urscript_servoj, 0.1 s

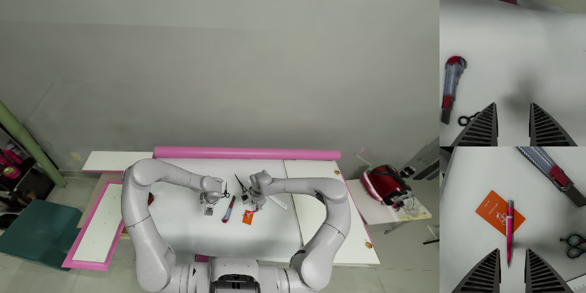R joints 38 -42 -125 -120 20 -48 58, 450 -176 60, 5 -11 -99, 92 39 0, 41. L joints -60 26 139 -128 4 0 -55, 435 118 122, 27 14 -95, 3 99 15, 53. Camera -101 58 1227, 66 0 -75, 3 -100 2
servoj([0.6618, -0.7360, -2.1830, -2.0952, 0.3563, -0.8387, 1.0153]) # right
rq_move(169) # right
servoj([-1.0555, 0.4500, 2.4321, -2.2305, 0.0678, -0.0059, -0.9630]) # left
rq_move(142) # left

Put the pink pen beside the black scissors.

servoj([0.6641, -0.7570, -2.1892, -2.1069, 0.3595, -0.8530, 1.0093]) # right
rq_move(166) # right
rq_move(139) # left
